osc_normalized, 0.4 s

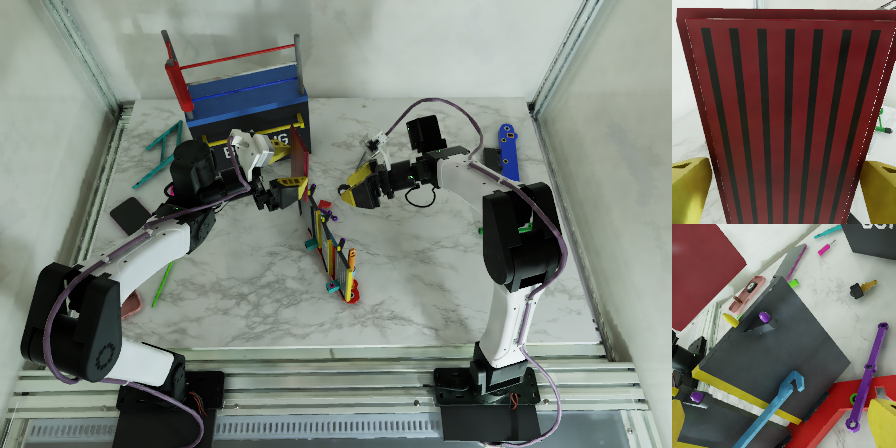R 368 -45 162, -5 95 -32, 80 -15 -58, 93. L 347 63 267, 41 -91 -9, -91 -41 4, 75. Camera -170 -5 946, 50 -1 -87, -1 -100 1

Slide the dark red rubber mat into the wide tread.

[0.000, 0.000, 0.000, 0.000, 0.000, 0.000, -0.98, 0.001, 0.007, -0.067, 0.005, 0.002, 0.010, 0.26]
